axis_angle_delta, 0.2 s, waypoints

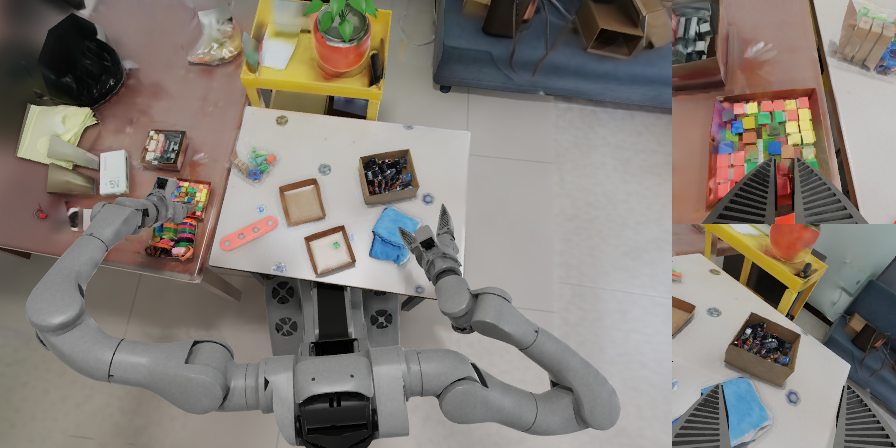R 378 -266 248, 79 0 -61, 30 -88 38, 119. L 547 438 59, 41 -11 -91, -30 -95 -2, 17. Camera 31 -15 1329, 31 -1 -95, -8 -100 -1

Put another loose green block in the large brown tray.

right gripper: 12.0
left position: 0.3 -0.2 -0.1; rotation: -0.94 -0.05 0.35 0.5; gripper: 1.9
